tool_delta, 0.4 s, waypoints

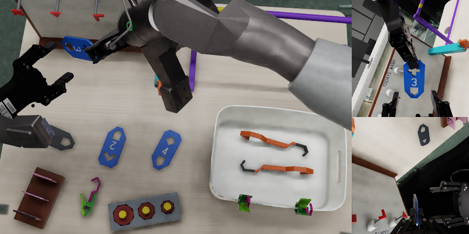R -145 697 329, -61 78 14, -62 -36 -70, 5. L -209 708 309, 60 30 74, 30 78 -55, 58. Camera 975, 0 96 28, 100 0 0

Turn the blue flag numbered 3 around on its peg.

R499501503501502494495 L501498502497499501501
